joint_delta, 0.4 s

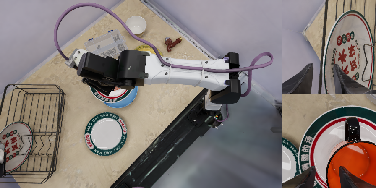R joints 41 107 107 -52 10 15, 366 -18 218, 57 25 -79, 38 -93 -3, 35. L joints 23 88 64 -5 35 62, 446 421 214, 88 -24 -41, -46 -62 -64, 29. Camera 139 -1 767, 18 -16 -97, -69 -72 -1

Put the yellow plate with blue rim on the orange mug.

R494482612389496532501 L568403491366568519501
